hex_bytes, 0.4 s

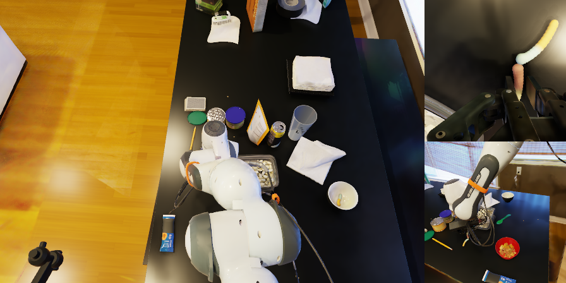R 7 1123 452, 0 100 1, -64 0 77, 20. Camera 1138, 0 89 46, 100 0 0

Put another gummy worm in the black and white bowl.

8008037FA8168117F9FFE
